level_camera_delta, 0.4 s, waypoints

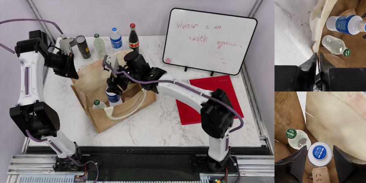R -147 756 457, -89 43 16, 18 1 98, 52. L -296 730 490, 50 81 30, 81 -33 -48, 7. Camera 970, -3 87 48, 100 4 0

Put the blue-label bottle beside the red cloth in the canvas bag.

R524445485499502502501 L503498493507500503493
